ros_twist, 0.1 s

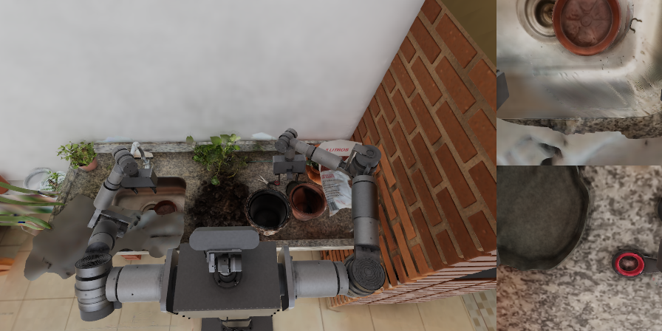R 523 -278 259, -18 -8 -98, 1 100 -9, 80. L 447 410 302, -3 -2 -100, 0 -100 2, 80. Camera -145 -36 1433, 54 -3 -84, -3 -100 2

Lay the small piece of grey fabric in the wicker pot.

right_twist: {linear: {x: -0.015, y: -0.015, z: -0.053}, angular: {x: -0.02, y: 0.04, z: -0.54}}
right_gripper: {position: 0.080}
left_twist: {linear: {x: 0.000, y: 0.000, z: 0.000}, angular: {x: 0.00, y: 0.00, z: 0.00}}
left_gripper: {position: 0.080}
